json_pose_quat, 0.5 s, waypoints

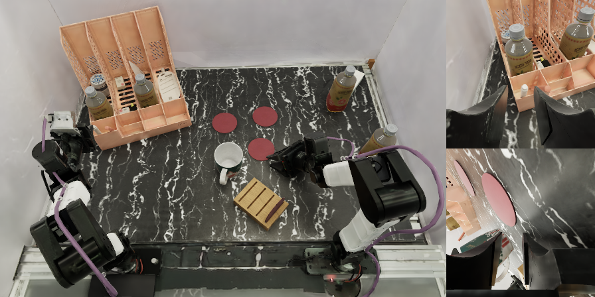R 318 -139 24, 60 47 -65, -54 -37 -76, 29. L 348 435 190, 100 3 -7, 3 -100 -6, 34. Camera -178 -3 938, 51 3 -86, 0 -100 -3
{"right": {"position": [0.318, -0.139, 0.024], "rotation": [0.378, -0.809, 0.415, -0.175], "gripper": 0.029}, "left": {"position": [0.348, 0.435, 0.190], "rotation": [0.033, -0.731, 0.012, -0.682], "gripper": 0.034}}

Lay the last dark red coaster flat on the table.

{"right": {"position": [0.187, -0.148, 0.124], "rotation": [0.116, -0.906, 0.403, -0.048], "gripper": 0.028}}
